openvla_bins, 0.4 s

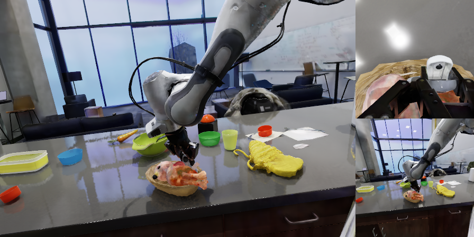R 38 157 746, 32 80 50, 81 4 -59, 32. Camera 425, -11 -96 -25

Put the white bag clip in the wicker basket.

128 128 128 128 128 128 0
